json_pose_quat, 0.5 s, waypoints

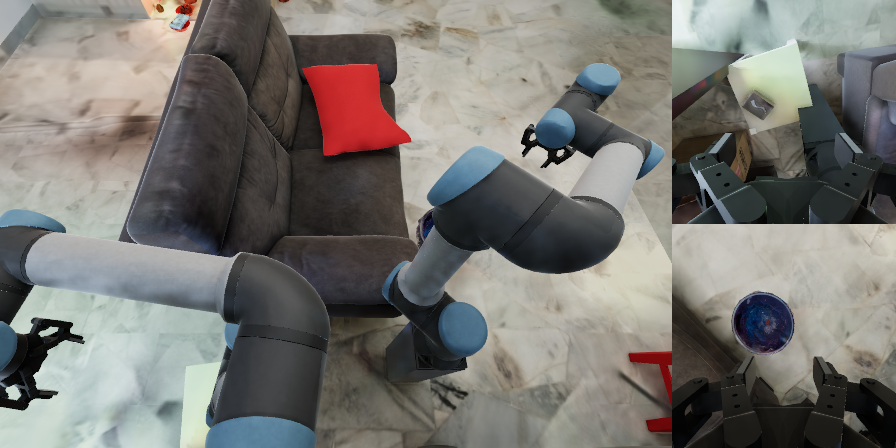R 479 -541 870, 9 -9 -99, -71 -71 0, 50. L -91 568 938, -3 -17 -98, 99 -17 0, 84. Camera -155 47 1612, 48 0 -87, 0 -100 0
{"right": {"position": [0.479, -0.541, 0.870], "rotation": [0.024, 0.922, -0.383, 0.059], "gripper": 0.050}, "left": {"position": [-0.091, 0.568, 0.938], "rotation": [0.057, 0.762, 0.642, -0.068], "gripper": 0.084}}

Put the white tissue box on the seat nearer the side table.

{"right": {"rotation": [0.024, 0.921, -0.383, 0.060]}, "left": {"position": [-0.146, 0.612, 0.769], "rotation": [0.076, 0.674, 0.725, -0.117]}}
